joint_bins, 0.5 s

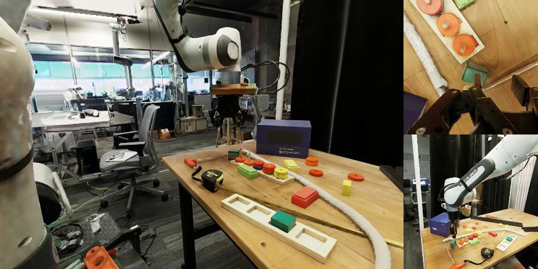R joints 14 19 2 -111 -1 130 -29, 594 166 104, -1 -1 -100, -71 71 0, 39. Camera 61 -307 261, 64 74 -21, 75 -66 -3

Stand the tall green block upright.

119 136 137 136 124 126 58 131
